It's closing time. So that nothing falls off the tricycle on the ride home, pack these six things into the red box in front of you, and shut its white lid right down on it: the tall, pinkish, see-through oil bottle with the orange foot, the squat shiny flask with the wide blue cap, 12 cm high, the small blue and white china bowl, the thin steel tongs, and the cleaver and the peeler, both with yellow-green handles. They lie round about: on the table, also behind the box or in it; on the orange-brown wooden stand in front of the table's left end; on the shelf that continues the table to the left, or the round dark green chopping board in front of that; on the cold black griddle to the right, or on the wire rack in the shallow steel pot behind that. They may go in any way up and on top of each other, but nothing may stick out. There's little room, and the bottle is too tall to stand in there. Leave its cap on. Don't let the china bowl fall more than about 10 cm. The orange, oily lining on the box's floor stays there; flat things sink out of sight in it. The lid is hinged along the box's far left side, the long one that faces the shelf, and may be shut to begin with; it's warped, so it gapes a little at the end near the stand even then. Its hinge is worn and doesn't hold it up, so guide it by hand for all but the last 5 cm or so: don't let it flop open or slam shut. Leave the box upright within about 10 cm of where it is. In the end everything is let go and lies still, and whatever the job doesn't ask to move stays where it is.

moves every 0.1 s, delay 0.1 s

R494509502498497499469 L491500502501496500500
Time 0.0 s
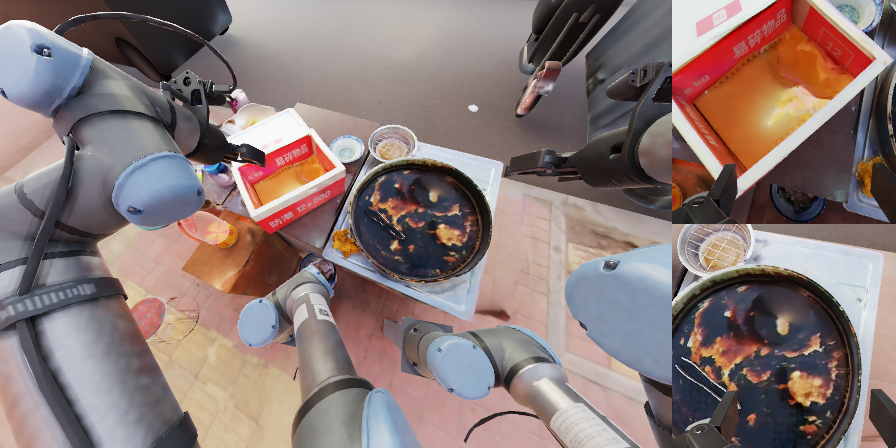C566 R589584309507587550598503482088 L437590335508589545598500482088

R489518505497494499469 L482500503501491501500
R479534509494489498469 L466500507502483501500
R473543511492486498485 L458500508503479502500
R465555514490482496500 L442501512504472502500
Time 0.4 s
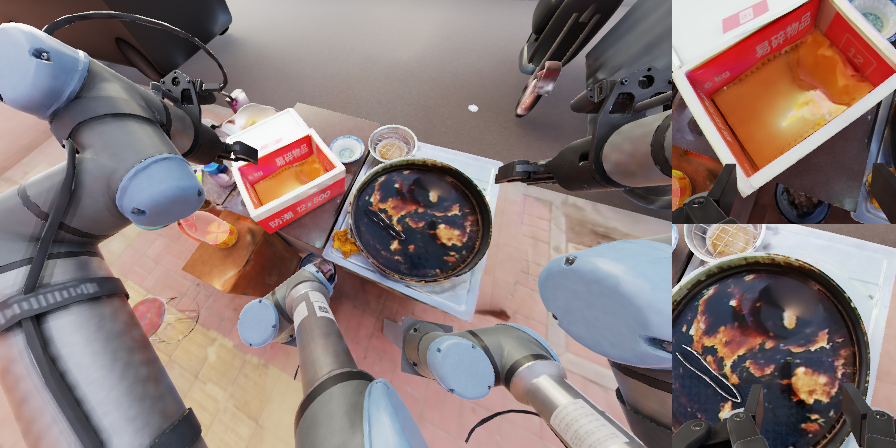C566 R584591311504589546600501490056 L429589337501588547600501496088

R462560516489480496500 L435501513505468502500
R460565517488478496500 L427501514505464502500
R460565516488478496500 L426501514506464502500
R459565516488478496500 L424500514505464502500
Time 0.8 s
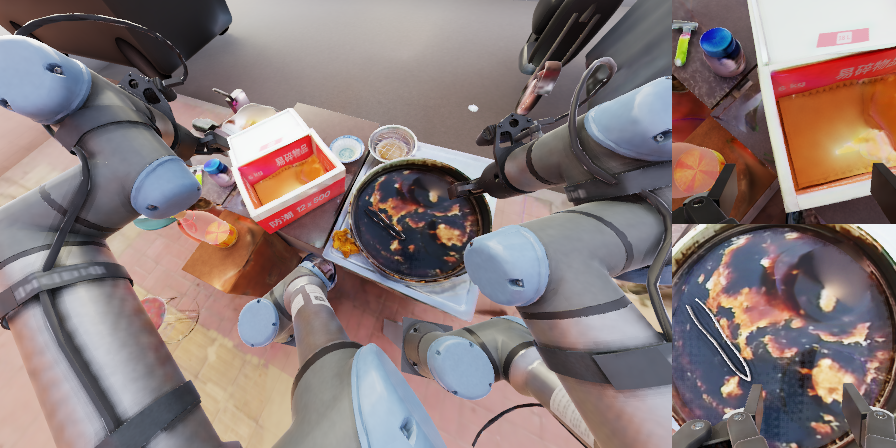C566 R571613317498594533599496516056 L405589342479585548593503536088

R459564516489479496500 L424501514505465502500
R460564517488479496500 L426500514504468502500
R460565516489479495500 L427500513505470502500
R460565516488479495500 L435499512504476502500
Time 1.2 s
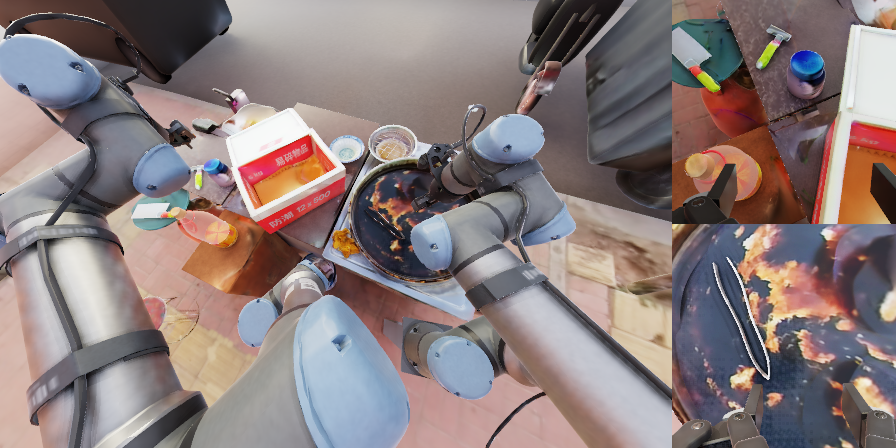C566 R556636323496598519590495542056 L378589347457581539570502572088

R460564515489479496500 L442499510503481502500
R464557514490482497500 L459499508502488501500
R468551513492485497500 L469499506501490500500
R476537510495490498500 L485500503501495500500
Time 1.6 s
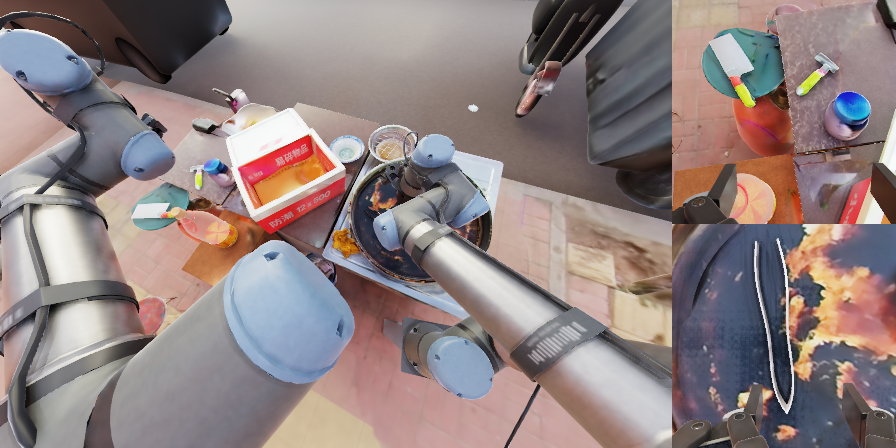C566 R542659329499600505577498564056 L358589350447579531552500586088

R482528508496493499500 L493500502
R491513504498497500500
R496506502
hold
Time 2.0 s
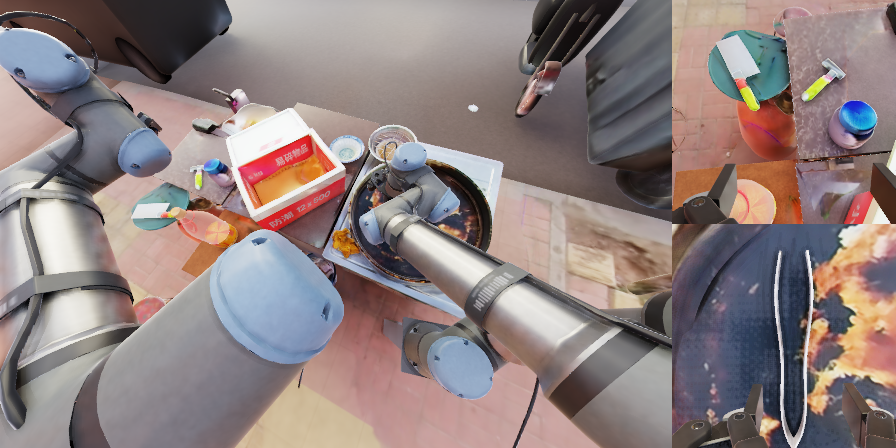C566 R536668331500600500572500570056 L356589351446579530549500587088

hold
R499514500
R497529499
R497544498
R497546498
